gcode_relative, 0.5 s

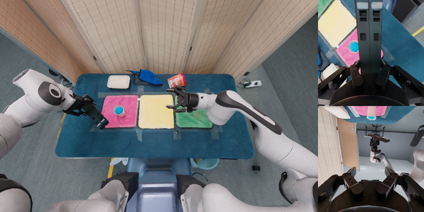R 504 -57 324, 1 99 12, -100 1 -7, 85. L 465 416 215, -1 -26 -97, -78 60 -15, 59. Camera 210 -29 875, 41 3 -91, 4 -100 -1

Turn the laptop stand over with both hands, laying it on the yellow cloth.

T1 G91 G1 X-4.2 Y2.7 Z4.5 A8.5 B0.1 C0.0 S84.9
T2 G91 G1 X4.6 Y-54.1 Z27.9 A-6.8 B2.1 C4.4 S24.8
